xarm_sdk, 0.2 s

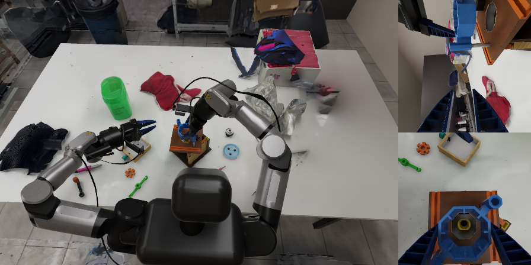R 438 57 209, 2 50 -87, 100 -4 0, 71. L 455 211 219, 58 -79 -21, -15 15 -98, 27. Camera -130 -32 1051, 55 3 -83, 5 -100 0
right.set_servo_cartesian([438.3, 56.5, 209.5, 179.7, -30.0, 88.0])
right.set_gripper_position(590)
left.set_servo_cartesian([455.2, 211.3, 219.1, -102.2, -1.7, -143.3])
left.set_gripper_position(222)

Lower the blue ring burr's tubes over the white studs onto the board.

right.set_servo_cartesian([438.2, 55.7, 204.7, 179.8, -30.0, 87.8])
right.set_gripper_position(253)
left.set_servo_cartesian([455.3, 211.3, 219.2, -102.2, -1.8, -143.3])
left.set_gripper_position(229)
